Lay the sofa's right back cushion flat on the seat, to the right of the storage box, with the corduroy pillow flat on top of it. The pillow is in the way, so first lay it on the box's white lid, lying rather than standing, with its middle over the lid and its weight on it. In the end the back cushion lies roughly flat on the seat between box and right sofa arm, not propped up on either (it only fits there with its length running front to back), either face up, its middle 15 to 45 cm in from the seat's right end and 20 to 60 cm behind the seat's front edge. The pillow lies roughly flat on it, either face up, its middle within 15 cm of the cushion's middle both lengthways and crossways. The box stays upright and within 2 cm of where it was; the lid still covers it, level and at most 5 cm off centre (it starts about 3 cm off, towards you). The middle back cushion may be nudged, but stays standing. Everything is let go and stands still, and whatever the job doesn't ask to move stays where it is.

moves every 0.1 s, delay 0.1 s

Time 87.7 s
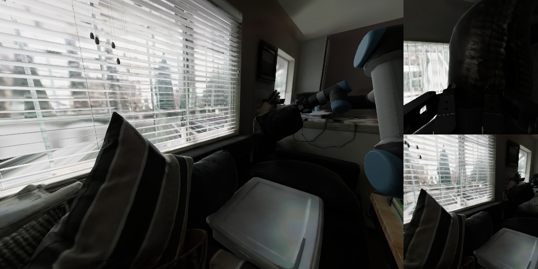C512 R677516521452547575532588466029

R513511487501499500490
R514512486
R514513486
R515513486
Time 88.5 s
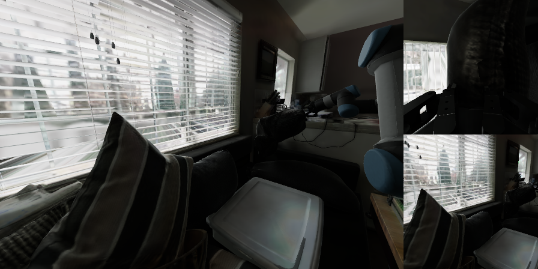C512 R683523515451545575533589467029

R514514486
R515514486501499500490
R515515485
R515515485
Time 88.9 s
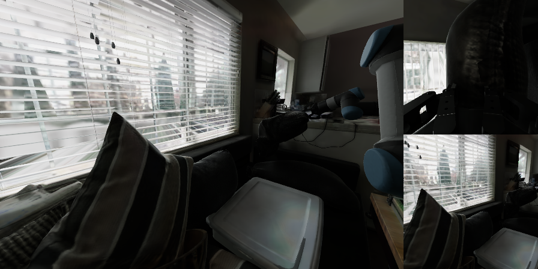C512 R686526512451545575533589468030

R516515485
R514514487
R514515487
R514515487501500499490
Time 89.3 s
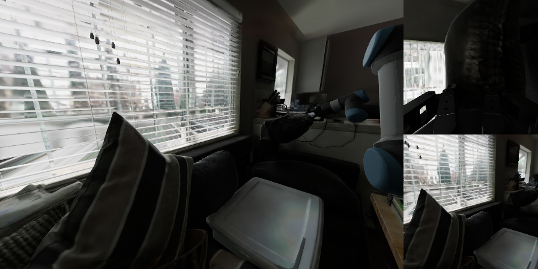C512 R690529509450544575533589469030

R514516487
R514517487
R514518487
R515519487501500500490
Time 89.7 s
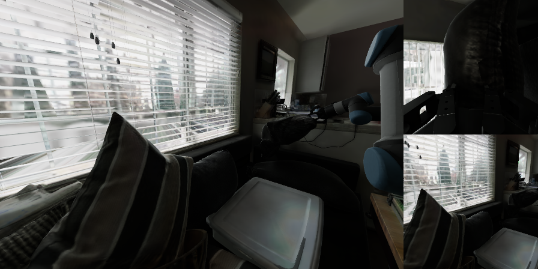C512 R693532506450544575534589470030

R515520487
R514519488
R513519489
R512518489500500500490
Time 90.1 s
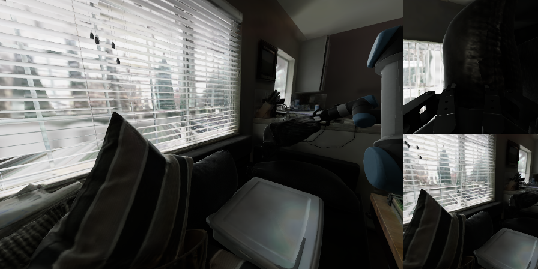C512 R696535503450543575534590472030

R511517490
R510516491500500500490
R509516492
R508515493
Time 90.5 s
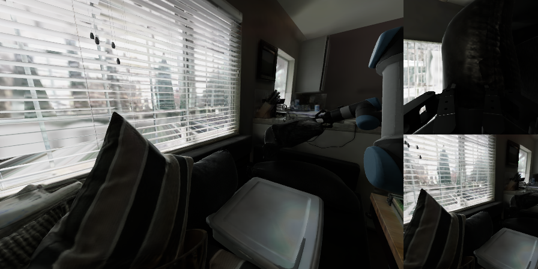C512 R698538501450542576534590473030

R507514493500500501490
R507513494
R506512494
R506512495
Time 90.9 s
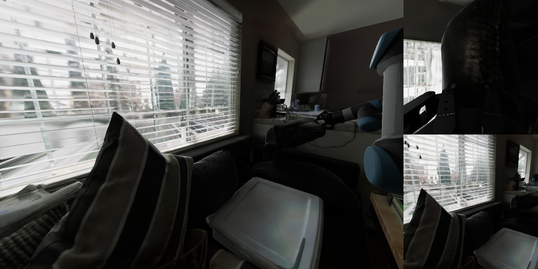C512 R700540499449541576534590474030

R505511495
R505511496
R504510496500500500490
R504510496
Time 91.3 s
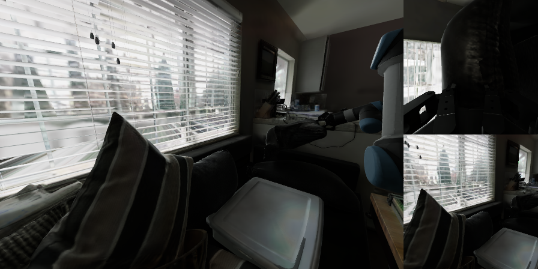C512 R701542498449541576534590474030

R504509497
R503509497
R503508497
R503508497
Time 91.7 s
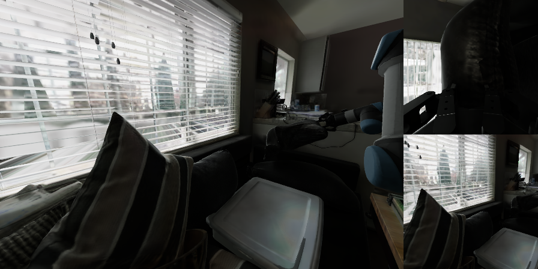C512 R701543497449540576534591475030

R503508497
R503508497
R503508497
R503508497
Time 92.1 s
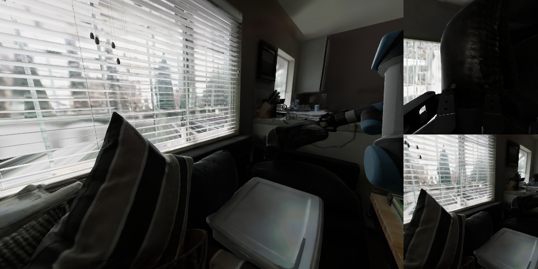C512 R702543497449540576534591475030

R504508497
R504508497
R503508498
R503507498
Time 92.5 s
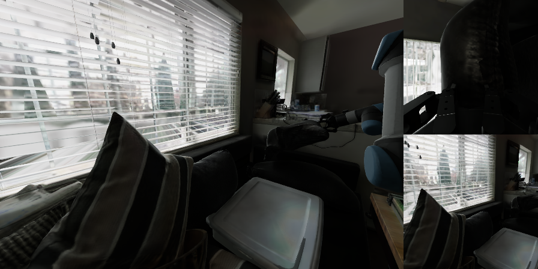C512 R702544496449540576534591475030

R502507499
R502506499
R501506499
R501505499
R500504499
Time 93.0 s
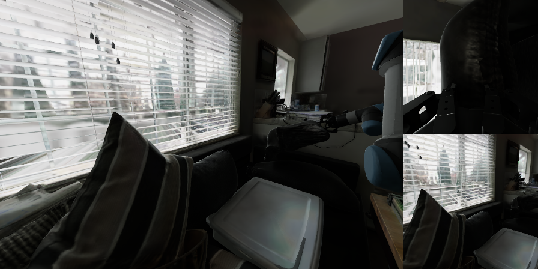C512 R703545496449540576534591475031

R500503500
hold
hold
hold
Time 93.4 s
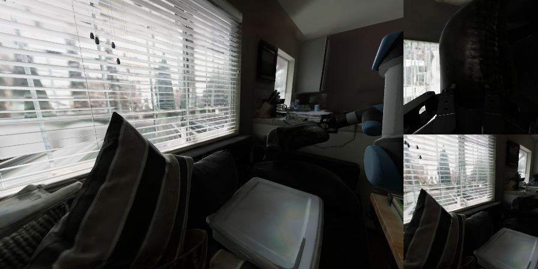C512 R703546496449541576534590474031

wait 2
R501502499
R505510497501498500490
R512523493501497499490
R519538489502495499490
R526553483503494499490
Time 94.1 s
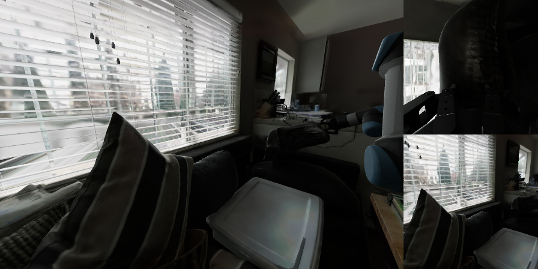C512 R704548495448541575534590474031

R532565478504493499490
R536575472505493500490
R538581467506493500490
R538583463508494501490
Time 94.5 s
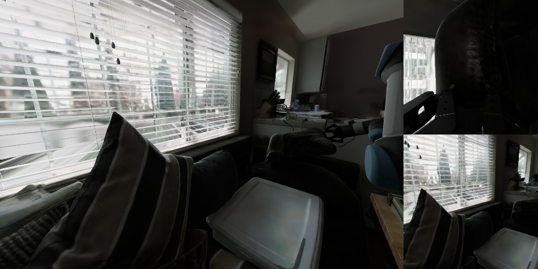C512 R711563491445539573536591479033

R537583461510495501490
R534579460511497501490
R531574460511498502490
R527566462511500501490
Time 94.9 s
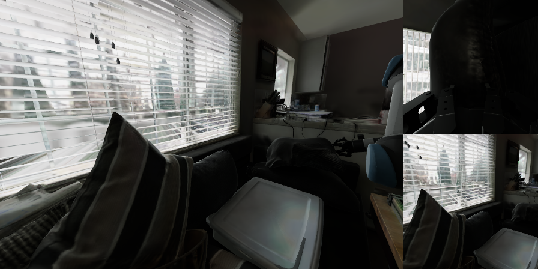C512 R720583482441534573536592487033

R523557466510501501490
R519546472509501501490
R514533479507501501490
R510521486505501500490
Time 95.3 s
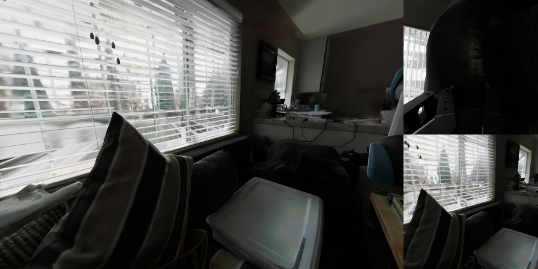C512 R725598474440527576535594494033

R507511492503501500490
R505505495
R503502497
R503501498
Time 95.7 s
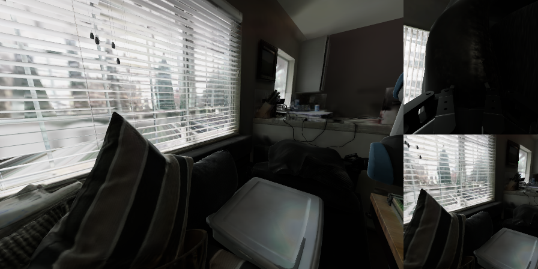C512 R727601471440524577534594497032

R502501499
R502500499
R502500499
R502500499
R502500499
R502500499
R502500499
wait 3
R502500499501500500532
R502500498501500500532
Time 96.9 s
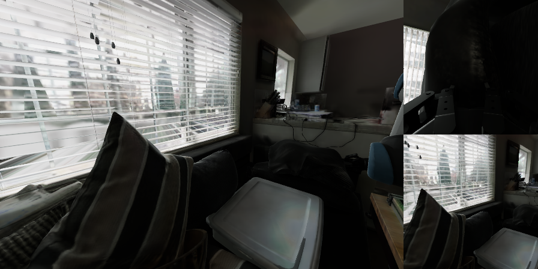C512 R727602471441524577534594497032

R502499499500500500532
R501499499500500500532
R501499500500500500532
R501498501500500499518
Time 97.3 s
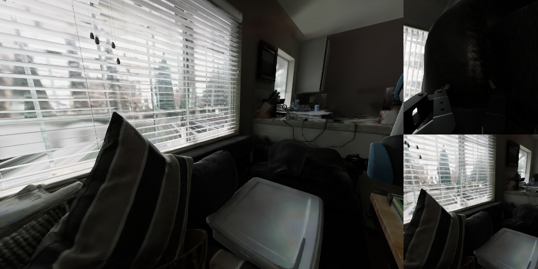C512 R728602470441524577534594497053

R500498501
R500498501
R500498501
R499498501
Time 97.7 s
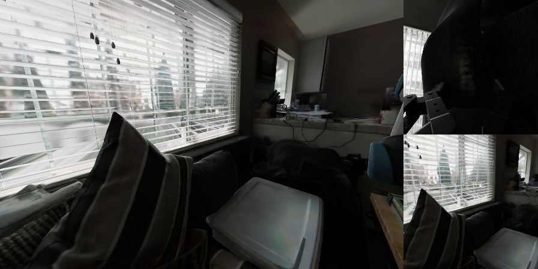C512 R728602470441524577535594497064

R499498501
R499498501
hold
hold
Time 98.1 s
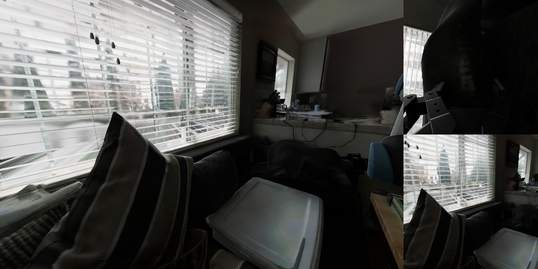C512 R728602470441524577535594497064

R504498498
R516495490498501500500
R532490477495502500500
R548484462492504500500
R560476446490504500500
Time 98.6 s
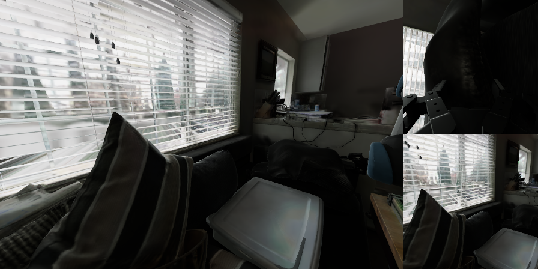C512 R730601468441526577535594496064

R564469433489504500500
R560464424489503501500
R552461421491503502500
R540462427492502502500
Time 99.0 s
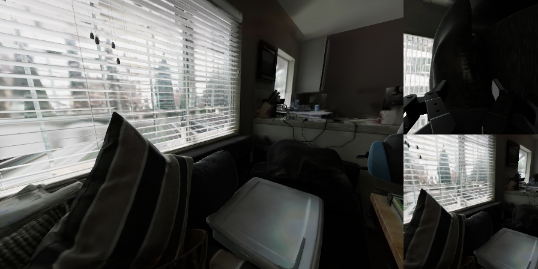C512 R744594454444532576535593486064

R528469442495501502500
R517479460497501502500
R510488476
R506494487
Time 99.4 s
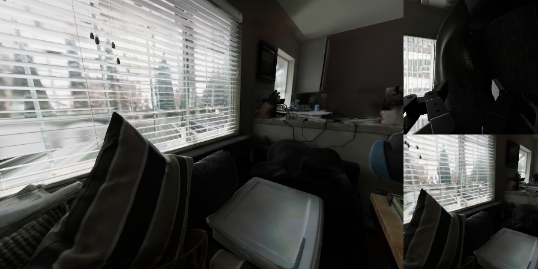C512 R752586440444535575533592481064

R504497493
R502499496
R502500497
R502500498
